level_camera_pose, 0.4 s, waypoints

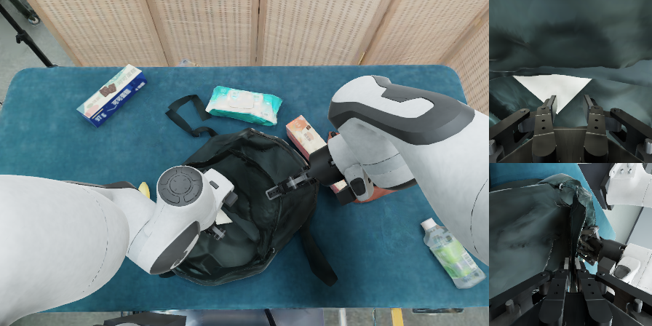R 66 672 200, -75 63 -23, -50 -75 -43, 6. L -101 801 154, 0 100 1, 77 1 -63, 36. Camera 841, 0 93 37, 100 0 0
R517668300425563477450425457006 L475700288500600501577501437036

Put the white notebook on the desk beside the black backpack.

R517668300426563477450425457000 L483701277500600500596500471036
